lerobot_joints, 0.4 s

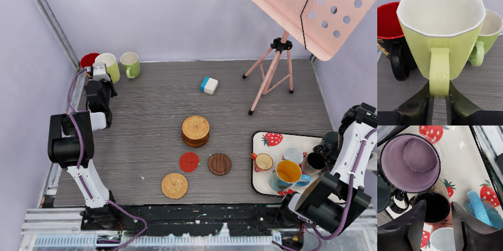R joints -37 71 65 -81 24 91, 137 -449 151, -21 -35 -91, -80 60 -4, 34. L joints 6 109 53 48 0 1, 526 358 127, 99 10 -14, 10 -99 0, 15. Camera -172 10 951, 50 2 -86, -1 -100 -2
{"right_j1.pos": -36.8, "right_j2.pos": 71.0, "right_j3.pos": 64.5, "right_j4.pos": -81.4, "right_j5.pos": 23.7, "right_j6.pos": 90.8, "right_grip.pos": 39, "left_j1.pos": 5.8, "left_j2.pos": 108.8, "left_j3.pos": 53.0, "left_j4.pos": 48.0, "left_j5.pos": 0.1, "left_j6.pos": 0.5, "left_grip.pos": 17}

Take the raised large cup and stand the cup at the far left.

{"right_j1.pos": -42.7, "right_j2.pos": 76.8, "right_j3.pos": 65.1, "right_j4.pos": -81.5, "right_j5.pos": 24.3, "right_j6.pos": 98.2, "right_grip.pos": 39, "left_j1.pos": 5.8, "left_j2.pos": 108.8, "left_j3.pos": 53.0, "left_j4.pos": 48.0, "left_j5.pos": 0.1, "left_j6.pos": 0.5, "left_grip.pos": 0}
